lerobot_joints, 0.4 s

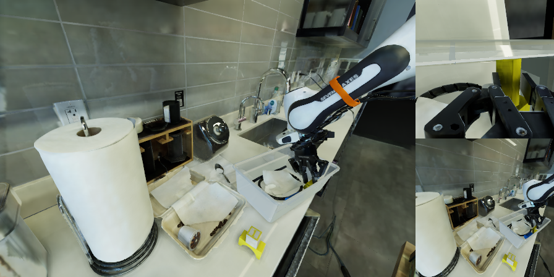R joints 19 9 -29 -133 -4 118 -95, 398 -91 33, -41 -5 -91, -91 6 40, 32. Camera 235 512 453, 72 -52 -46, -58 -82 3
{"j1.pos": 19.4, "j2.pos": 8.7, "j3.pos": -28.7, "j4.pos": -133.0, "j5.pos": -4.1, "j6.pos": 118.1, "j7.pos": -94.9, "grip.pos": 36}

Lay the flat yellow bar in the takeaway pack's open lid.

{"j1.pos": 19.4, "j2.pos": 8.8, "j3.pos": -28.7, "j4.pos": -132.8, "j5.pos": -4.1, "j6.pos": 118.1, "j7.pos": -95.3, "grip.pos": 0}
